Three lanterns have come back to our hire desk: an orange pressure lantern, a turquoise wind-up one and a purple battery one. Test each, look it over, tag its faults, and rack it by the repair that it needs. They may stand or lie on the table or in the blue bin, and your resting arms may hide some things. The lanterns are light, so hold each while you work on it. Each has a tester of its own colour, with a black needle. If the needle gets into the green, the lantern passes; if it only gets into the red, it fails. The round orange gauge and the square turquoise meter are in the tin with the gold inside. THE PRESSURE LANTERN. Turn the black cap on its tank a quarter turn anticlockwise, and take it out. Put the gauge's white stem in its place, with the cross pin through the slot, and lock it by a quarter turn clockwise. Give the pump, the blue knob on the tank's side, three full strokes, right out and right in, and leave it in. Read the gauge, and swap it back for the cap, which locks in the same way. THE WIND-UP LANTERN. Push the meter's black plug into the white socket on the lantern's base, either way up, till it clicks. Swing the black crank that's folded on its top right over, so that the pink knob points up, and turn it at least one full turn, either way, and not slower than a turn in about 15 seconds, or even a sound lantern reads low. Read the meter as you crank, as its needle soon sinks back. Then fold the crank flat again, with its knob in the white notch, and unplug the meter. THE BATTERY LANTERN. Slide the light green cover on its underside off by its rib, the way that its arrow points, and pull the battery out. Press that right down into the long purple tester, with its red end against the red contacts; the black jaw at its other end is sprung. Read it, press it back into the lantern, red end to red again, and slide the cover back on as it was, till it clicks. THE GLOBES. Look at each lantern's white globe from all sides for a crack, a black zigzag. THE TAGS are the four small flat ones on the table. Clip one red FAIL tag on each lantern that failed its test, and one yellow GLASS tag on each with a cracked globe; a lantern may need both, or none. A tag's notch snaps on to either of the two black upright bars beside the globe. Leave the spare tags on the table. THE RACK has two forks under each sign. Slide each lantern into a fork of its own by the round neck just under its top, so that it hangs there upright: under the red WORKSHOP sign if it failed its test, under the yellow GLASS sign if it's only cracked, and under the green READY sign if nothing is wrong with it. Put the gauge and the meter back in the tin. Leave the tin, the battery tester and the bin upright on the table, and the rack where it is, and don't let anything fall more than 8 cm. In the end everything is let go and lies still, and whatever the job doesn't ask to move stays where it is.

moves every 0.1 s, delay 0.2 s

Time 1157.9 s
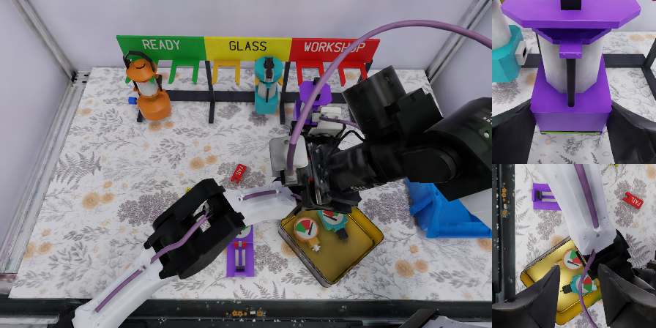C560 R523611301434575507494487599039 L543650370504499600600500496068

L501498499
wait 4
L501497502
L500496505501499500490
L500495507
L500498506
L498503508
L497506510498499503490
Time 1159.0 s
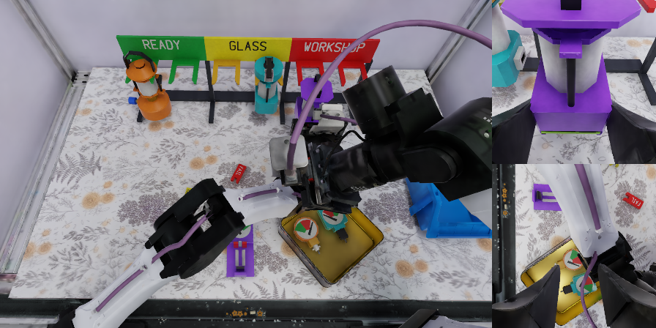C560 R523611301434575506494487599039 L545648371503497600600497497068

L496507512498499503490
L496506510498499503490
L496509507
L498512504
L499514503
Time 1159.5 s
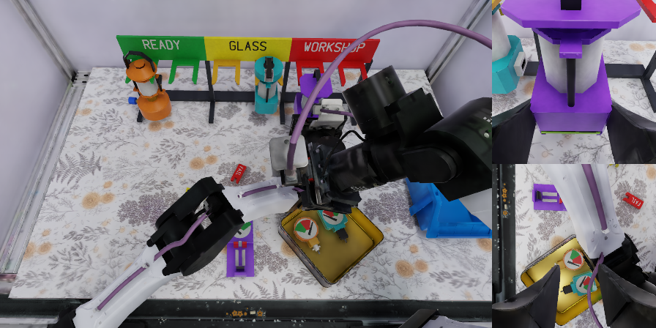C560 R523611301434575506494487599039 L544648373502498600600498498068

L500515503
L500514503
L499510503
L499506504
L499504504
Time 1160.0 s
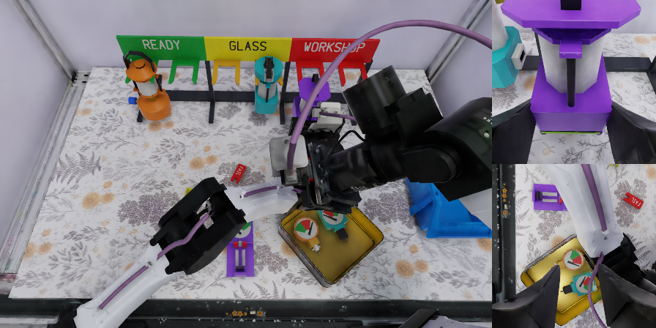C560 R523611301434575506494487599039 L544652374502500600600500498068

L499504505
L499504506
L499502508
L498501509
L498501511
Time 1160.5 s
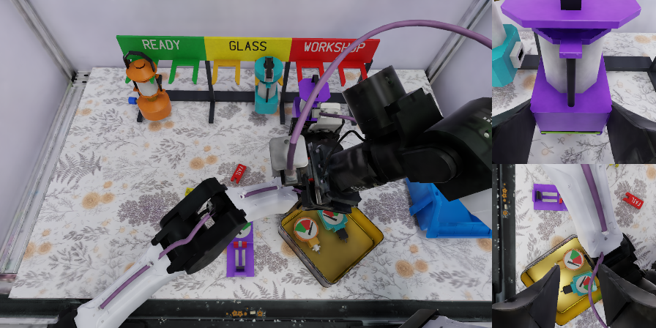C560 R523611301434575506494487599039 L544653374501499600600500499068

L499502512
L500503511
L501505511
L502507510499502502490
L503506510499503502490
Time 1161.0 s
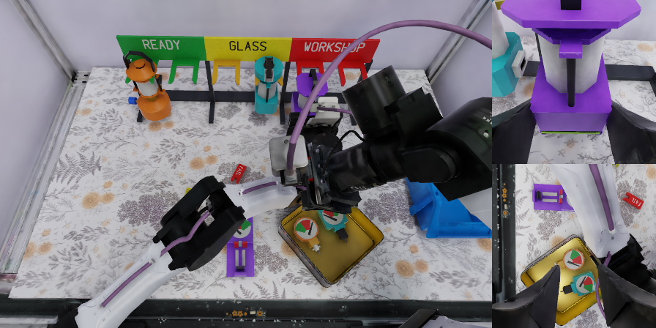C560 R523611301434575506494487599039 L543651378500498600600498500068

L502506510499503502490
L502506510499503502490
L502505510499503502490
L501504511
L501505511499502502490
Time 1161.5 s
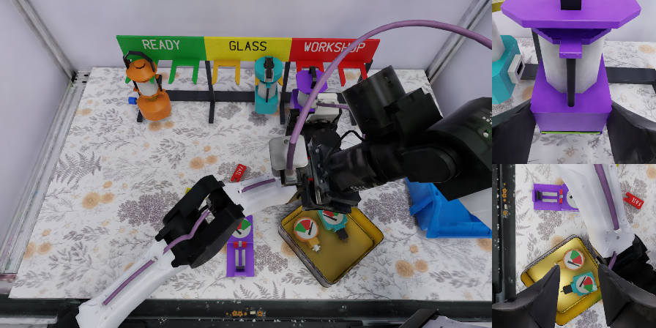C560 R523611301434575506494487599039 L543652381500498600600498500068

L500504511
L500505511
L500505511499502502490
L500505511
L500505512499502502490
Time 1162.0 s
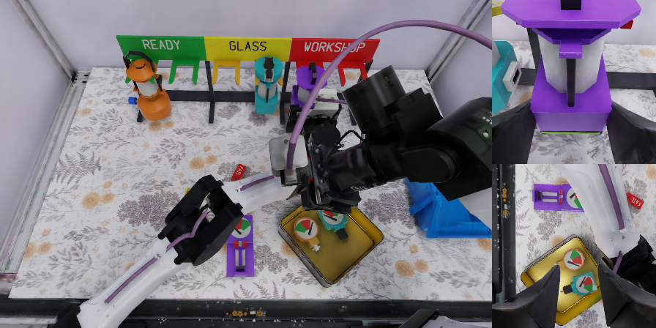C560 R523611301434575506494487599039 L544652384500498600600498500068

L500505512499502502490
L500505511499502502490
L500505508499502502490
L500505505499502502490
L500505503
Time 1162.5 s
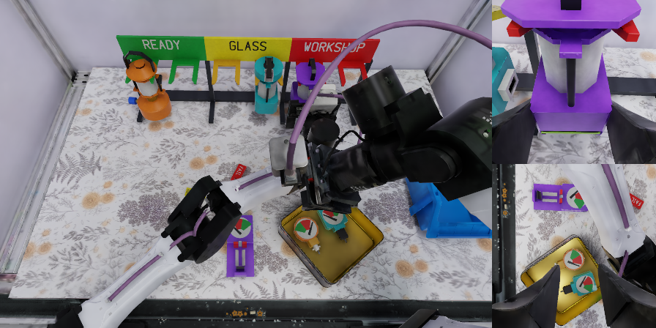C560 R523611301434575506494487599039 L544652387500498600600498500068

L500504503
L500504503
L500503503
L500503502
L501502501
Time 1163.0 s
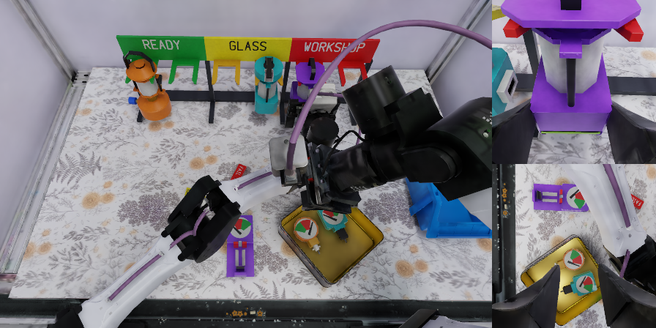C560 R523611301434575506494487599039 L544652388501499600600499499068

hold
hold
hold
hold
hold
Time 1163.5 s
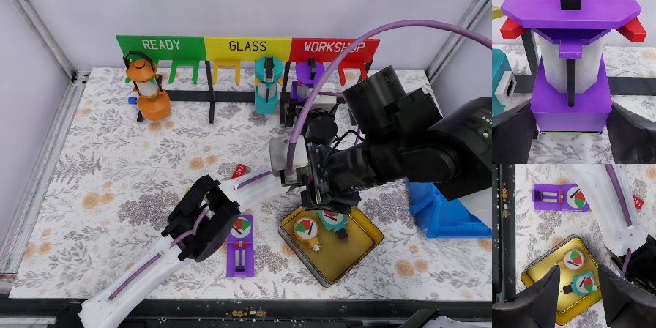C560 R523611301434575506494487599039 L544652388502499600600499498068

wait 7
L500501499500500501521
L500501499500500501521
L500501499500500501520
hold
hold
L499502500
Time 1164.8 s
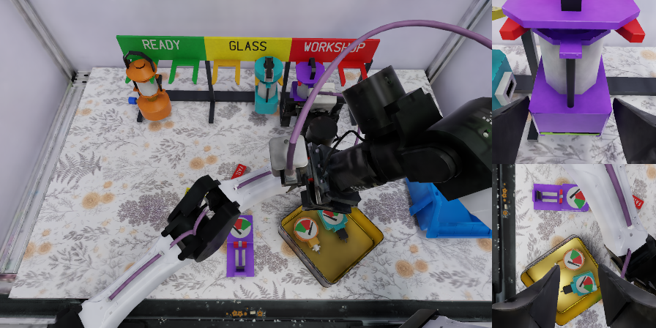C560 R523611301434575506494487599039 L544652388502498600600499498087

L499502500
L499503487
L500504476
L499503476
L501486473
L505466474504499494500
L503459475504499493500
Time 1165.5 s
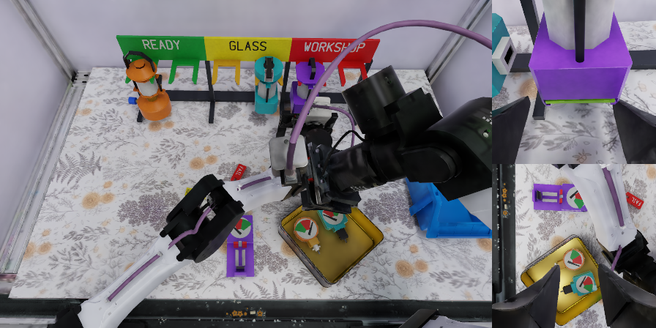C560 R523611301434575506494487599039 L542663385502503600600505497087

L502460478504498493500
L499467482503498494500
L498475484503497495500
L497481484502498497500
L498482484502498497500
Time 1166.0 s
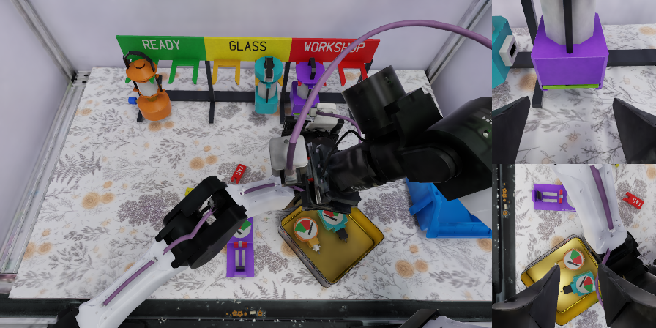C560 R523611301434575506494487599039 L543658378504501600600503496087

L499479483501498497500
L500475486502498496500
L500473489502498496500
L499474492502498496500
L498477493502498497500
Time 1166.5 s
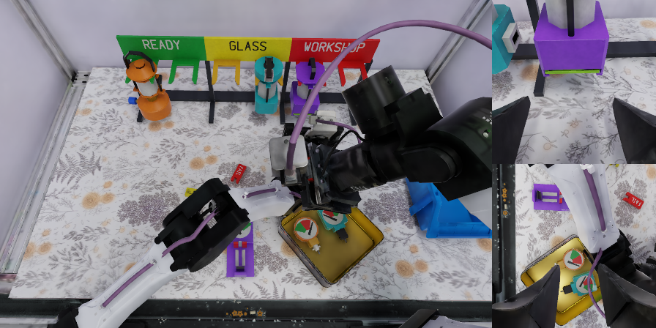C560 R523611301434575506494487599039 L543660375503501600600503497087

L498479494501498497500
L498479494501498497500
L499480494501499497500
L500485495
L500494497
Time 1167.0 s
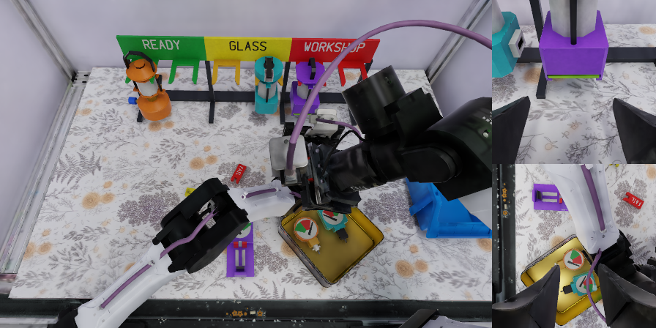C560 R523611301434575506494487599039 L543656374502500600600501498087

L500504500
L499510501
L499510501
L499510501
L500509501
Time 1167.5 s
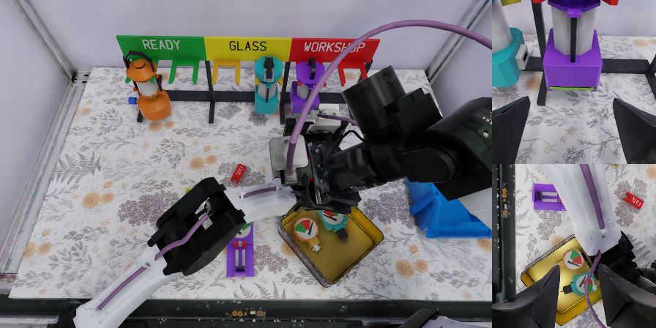C560 R523611301434575506494487599039 L543651373502498600600499498087

L500508501
L500508501
L499508501
L499507501
L499507501
L499507501
L499507501
L499507501
L499507501
L499506501
L500504501
L500501500
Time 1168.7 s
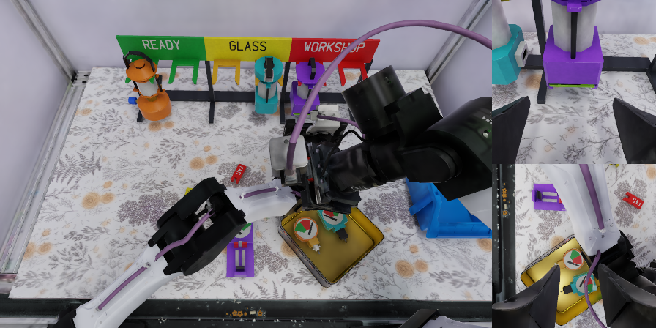C560 R523611301434575506494487599039 L543653372502499600600499498087

hold
L500497500
L500497501
R502491504498504500500 L486492496501498500500
R505483508496509501500 L473488491501497500500
R505482509497509501500 L473486490
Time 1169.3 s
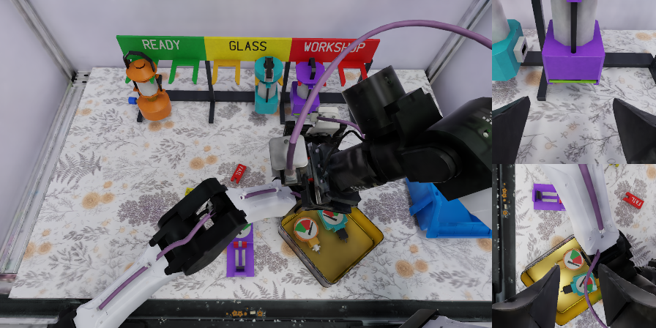C560 R523611301435575506495487599039 L543654372502499600600500498087

R507477509496512502500 L470464490503497496500
R508476508494513502500 L468440493507496491500
R508471510493515502500 L460433491508494490500
R507478508493512502500 L467438495508495489500
R507485506492513501500 L466446494507494490500
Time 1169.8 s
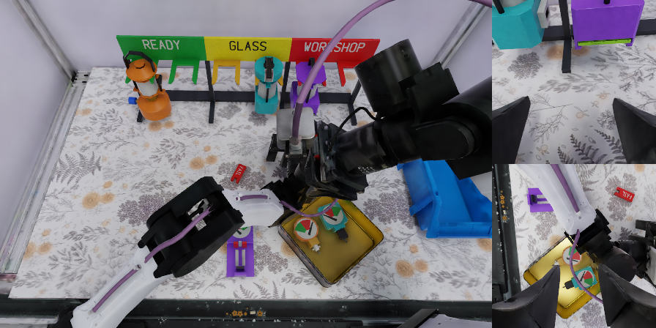C560 R525604305434575511506490599039 L532661367500505600600509499087

R508490505491513501500 L463455492506494493500
R509488509491515502500 L456460488504494495500
R507489508494513502500 L465460491505495494500
R507492508494513503500 L464455492506494493500
R507494508493514503500 L463454491506494492500
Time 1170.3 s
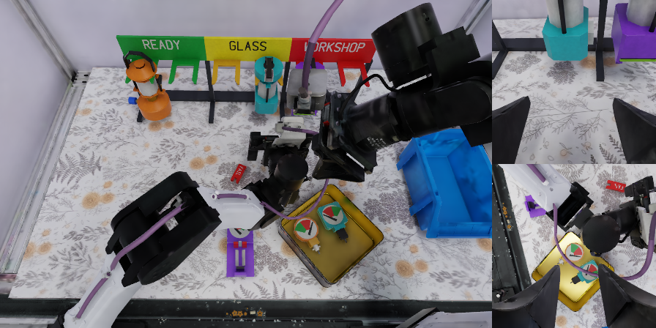C560 R528598310435575516521497598039 L519652363495504600600507505087

R508494511493516504500 L456458487505494494500
R506494511495513503500 L463461490505494494500
R505496511495513503500 L463460491506494493500
R504496513495513504500 L462462490505494494500
R506497515495516505500 L455465486504493495500
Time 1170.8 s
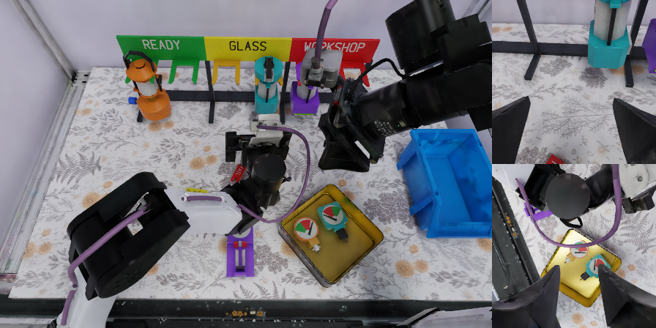C560 R531598313437575520536506593039 L506645359489503599599505511087

R505496514496513504500 L463466490505494495500
R505497518496516505506 L476470494505495495500
R507500521494519506506 L489477497504498495500
R509503527493523507509 L494484498503499497500
R511506530492525508506 L494485498503499497500
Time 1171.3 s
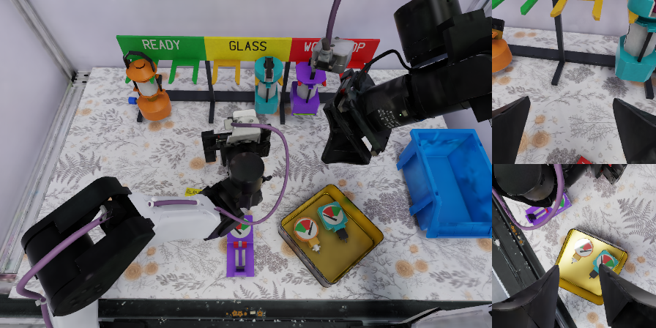C560 R533598317438575524550514585042 L495638356483501599599503517087

R510510530491525508510 L494485498503499497500
R510512531490525509507 L495485498503499497500
R510512531491526510510 L495485498503499497500
R511512532491526510506 L497487499503499497500
R511513532492526510510 L497492500
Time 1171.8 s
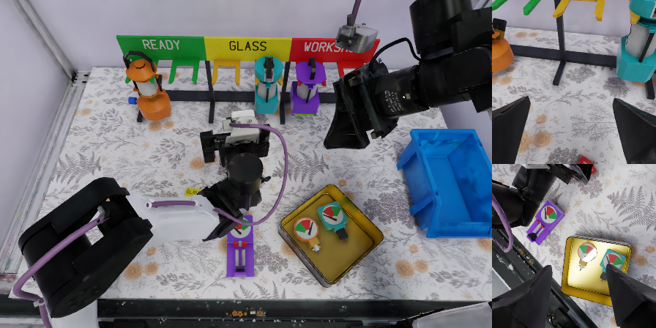C560 R539602326441574533571527565056 L494637356483501599599502517087

R510512533493525511507
R511514533493525511510 L499503501
R511514534493525511506 L500503500
R511514535493525512510 L501503500
R512515535493525512507 L501503500
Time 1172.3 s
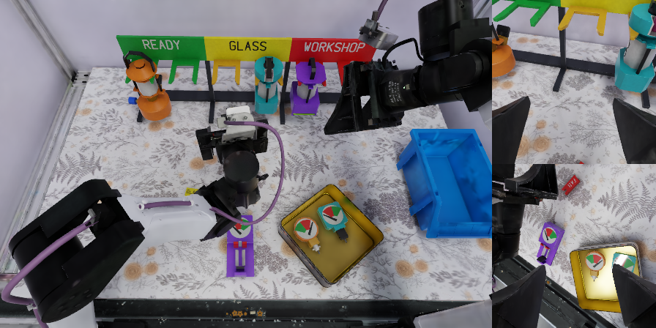C560 R544608335445573541583542537069 L493634356482498598598498518087

R512516535493525513510 L501503500
R513515535494525513506 L501503500
R513515535494525513511 L501503500
R513515536494525513508 L501503500
R513515537495525514511 L501502500
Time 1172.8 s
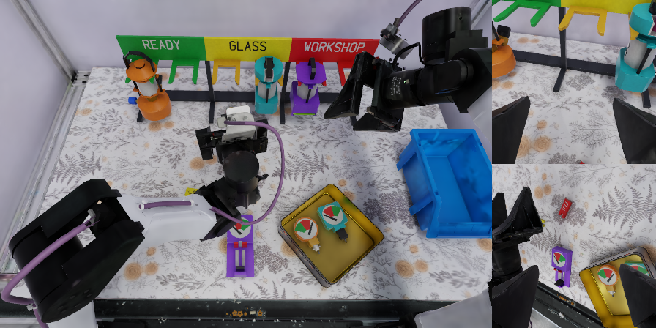C560 R550616346450571549583556504084 L493634356482498598598499518087

R514516537495525514507 L501502500
R515517536495525515508 L501502500
R515515537495524515500 L501502500
R515515537496524515500 L501502500
R516515537496524515500 L501502500
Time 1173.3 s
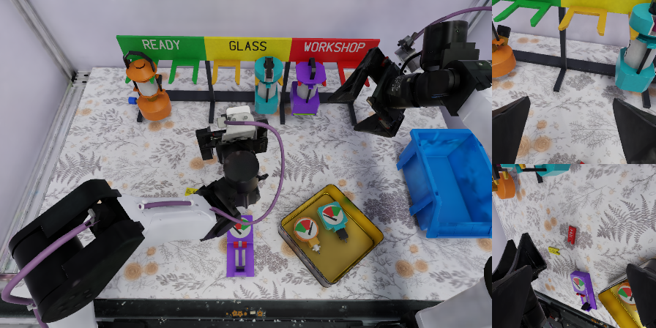C560 R555623355454570555572566477097 L493634356482498598598499518087

R515515535496523515500 L501502500
R514512532497521514500 L501502500
R512509529498518512500 L501502500
R508504520500512508500 L500502500
R506503518501510507500 L500502500
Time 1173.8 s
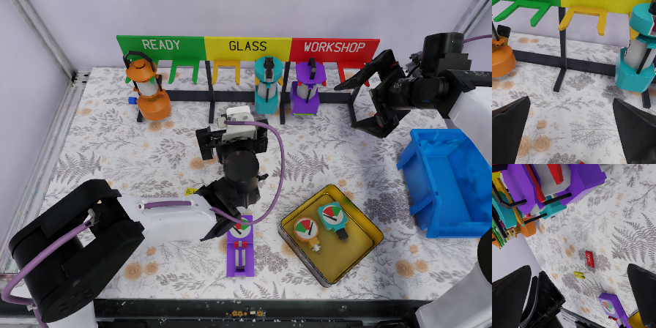C560 R560630365458568560552572454098 L493634356482498598598499518087

R506503515501509506500 L500502500
R507504515500509505500 L500502500
R507506514500508505500
R507506513500508505500
R507505513500507504500
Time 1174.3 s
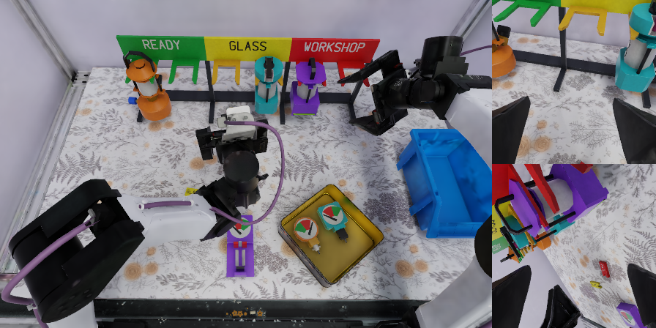C560 R562632370460566563541575447098 L493634356482498598598499518087

R507505513500507504500
R506504511501506503500
R505501509502505502500
R504498507503503501500
R503498505503502500500
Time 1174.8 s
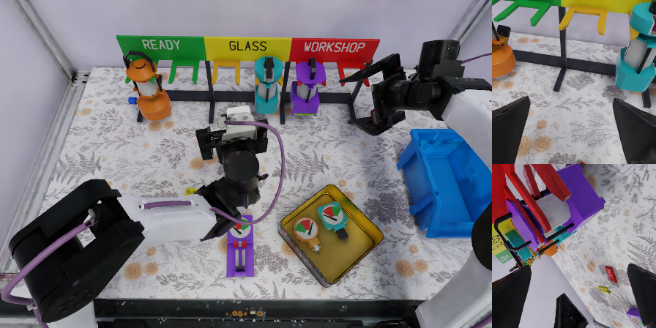C560 R564635373461566564533575443098 L493634356482498598598499518087

R503499504
R503499504
R503499503
R502498503
R501498502
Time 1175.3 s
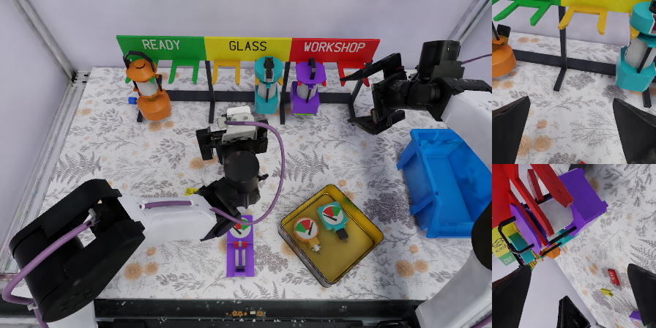C560 R564635374461565565532576443098 L493634356482498598598499518087

hold
hold
hold
hold
hold
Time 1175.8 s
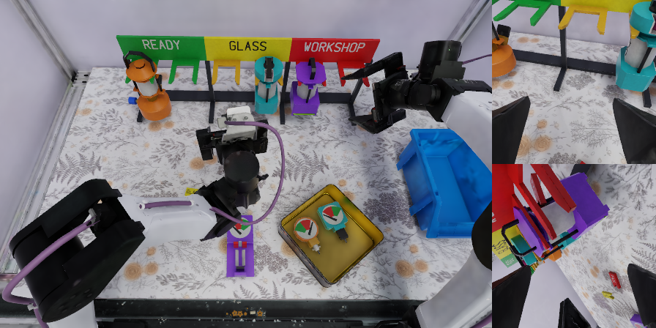C560 R565634374462565566532576444098 L493634356482498598598499518087

hold
hold
hold
hold
hold
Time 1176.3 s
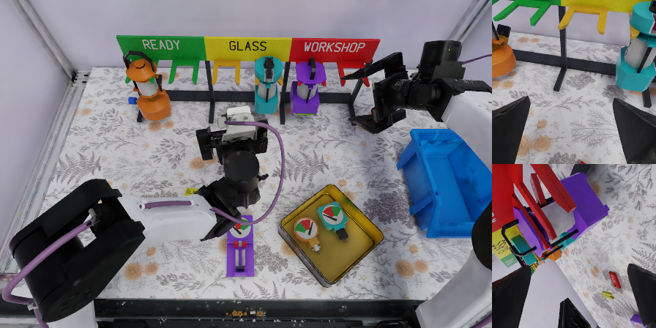C560 R565634374462565566532576444098 L493634356482498598598499518087

hold
hold
hold
hold
hold
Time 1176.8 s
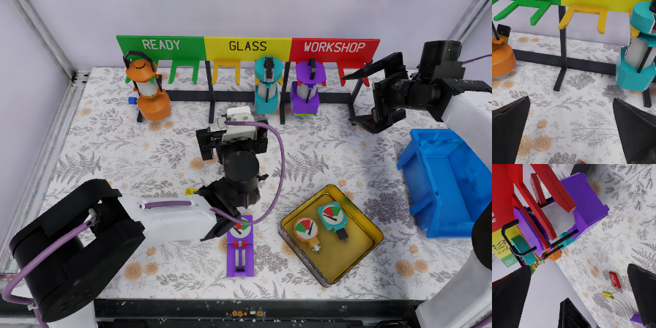C560 R565634374462565566532576444098 L493634356482499598598499518087

done
